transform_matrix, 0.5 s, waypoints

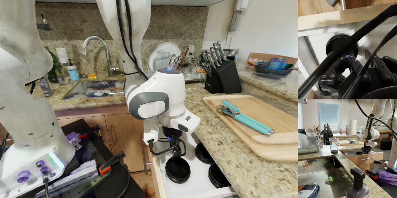R 355 -284 85, 10 -9 -99, 68 73 0, 34. Camera 42 -457 512, 62 64 -46, 71 -70 0
matrix: -0.726 0.680 0.098 0.355 0.674 0.733 -0.089 -0.284 -0.132 0.002 -0.991 0.085; gripper: 0.034

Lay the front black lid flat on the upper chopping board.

matrix: -0.717 0.689 0.110 0.361 0.681 0.725 -0.104 -0.290 -0.152 0.000 -0.988 0.050
